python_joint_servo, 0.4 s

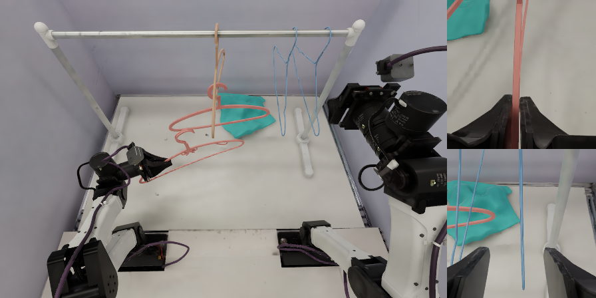R joints 4 58 100 -53 4 1, 255 -289 475, 98 1 -18, 1 -100 0, 43. L joints 13 56 20 31 80 7, 242 193 194, 39 -92 -2, -92 -39 -2, 4. Camera -105 14 851, 52 -2 -86, -2 -100 2
right.servo_j([0.077, 1.016, 1.753, -0.919, 0.065, 0.026])
right.gripper.move(0.043)
left.servo_j([0.224, 0.976, 0.351, 0.537, 1.400, 0.117])
left.gripper.move(0.004)

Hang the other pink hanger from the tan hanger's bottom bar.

right.servo_j([0.084, 1.006, 1.750, -0.917, 0.072, 0.029])
right.gripper.move(0.044)
left.servo_j([0.187, 1.332, 0.602, 0.716, 1.439, 0.017])
left.gripper.move(0.000)
